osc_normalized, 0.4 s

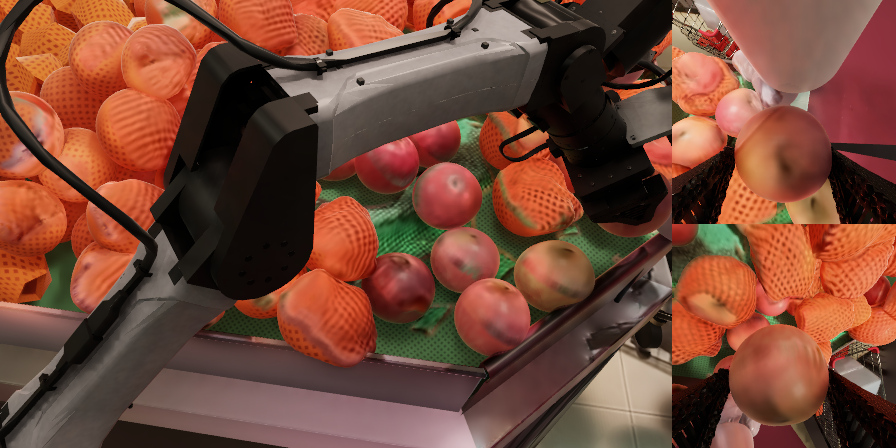R 480 -266 194, 32 -4 -95, 82 -48 30, 81. L 323 -260 132, 10 -63 -77, -99 -10 -5, 78. Camera -77 -1 548, 63 7 -78, 8 -100 -3

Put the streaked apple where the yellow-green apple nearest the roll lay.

[0.000, 0.000, 0.000, 0.000, 0.000, 0.000, -0.50, 0.004, -0.005, -0.146, 0.046, -0.009, -0.036, -0.42]
